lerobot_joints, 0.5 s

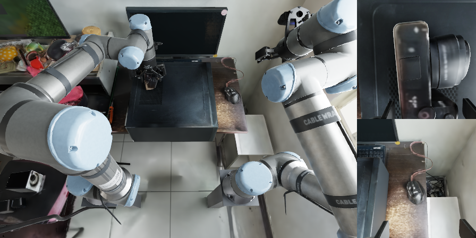R joints -72 -54 -111 -77 81 16, 379 -382 431, 49 -1 -87, -1 -100 1, 88. L joints -101 -95 -103 -73 90 -13, 473 93 213, 0 0 -100, 4 -100 0, 87. Camera -143 -40 926, 49 0 -87, -1 -100 0
{"right_j1.pos": -72.1, "right_j2.pos": -53.8, "right_j3.pos": -111.2, "right_j4.pos": -77.0, "right_j5.pos": 81.1, "right_j6.pos": 15.5, "right_grip.pos": 100, "left_j1.pos": -101.1, "left_j2.pos": -94.6, "left_j3.pos": -102.8, "left_j4.pos": -72.6, "left_j5.pos": 89.9, "left_j6.pos": -13.3, "left_grip.pos": 99}

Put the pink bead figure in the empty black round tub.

{"right_j1.pos": -72.1, "right_j2.pos": -53.8, "right_j3.pos": -111.2, "right_j4.pos": -77.0, "right_j5.pos": 81.1, "right_j6.pos": 15.5, "right_grip.pos": 100, "left_j1.pos": -100.9, "left_j2.pos": -93.3, "left_j3.pos": -97.9, "left_j4.pos": -79.0, "left_j5.pos": 89.9, "left_j6.pos": -13.2, "left_grip.pos": 98}
